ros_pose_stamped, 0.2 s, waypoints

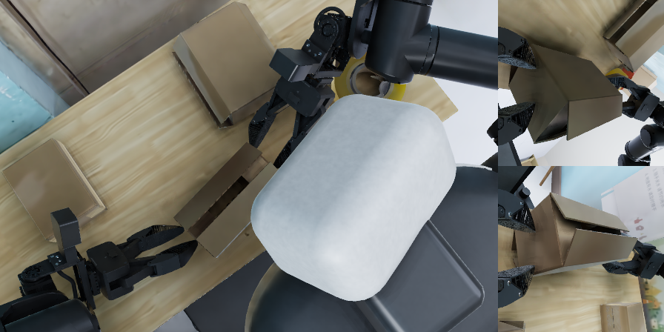R 247 -43 98, -26 78 -57, 96 15 -23, 45. L 217 150 96, -18 -90 -39, -72 -14 67, 45. Camera 107 97 1159, 13 -10 -99, -60 -80 0
right_pose: {position: {x: 0.2474, y: -0.0426, z: 0.0984}, orientation: {x: -0.616, y: -0.637, z: -0.214, w: 0.411}}
right_gripper: {position: 0.0450}
left_pose: {position: {x: 0.2167, y: 0.1499, z: 0.0956}, orientation: {x: 0.741, y: -0.381, z: 0.150, w: 0.533}}
left_gripper: {position: 0.0450}

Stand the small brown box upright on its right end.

right_pose: {position: {x: 0.2448, y: -0.0363, z: 0.0675}, orientation: {x: -0.610, y: -0.636, z: -0.212, w: 0.423}}
right_gripper: {position: 0.0435}
left_pose: {position: {x: 0.2136, y: 0.1446, z: 0.0652}, orientation: {x: 0.735, y: -0.374, z: 0.148, w: 0.547}}
left_gripper: {position: 0.0435}
